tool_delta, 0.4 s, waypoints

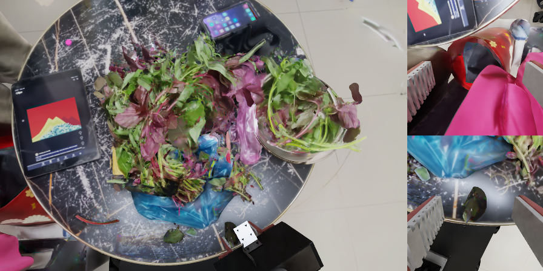R 100 561 -47, -17 94 30, 87 1 49, 54. L -395 484 18, -1 95 31, 8 31 -95, 70. Camera 648, 5 96 27, 100 -5 0

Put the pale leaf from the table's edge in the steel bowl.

R473497561492476540499 L502500501500500500500
